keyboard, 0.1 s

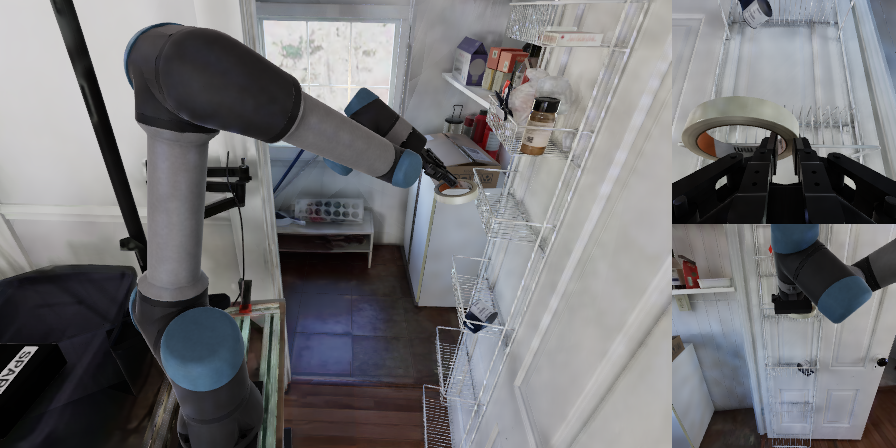R 285 354 789, 80 58 -14, 16 1 99, 13. Camera 672, 1 53 85, 100 -2 0

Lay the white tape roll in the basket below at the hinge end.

> d5 f24 w7 j1 x13
